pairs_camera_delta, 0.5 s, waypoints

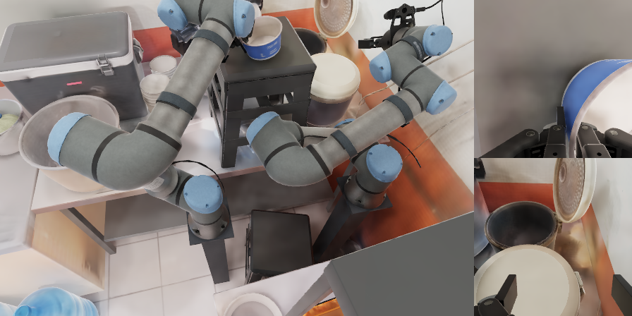R 470 -409 1061, -15 -36 92, 98 -18 8, 87. L 26 -345 947, 44 41 80, 85 -47 -23, 7. Camera 1067, -1 -57 -82

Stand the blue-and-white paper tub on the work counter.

L: position x=-14 y=-16 z=-22 rotation rx=+0.0 ry=-1.1 rz=-1.6 grip=-1
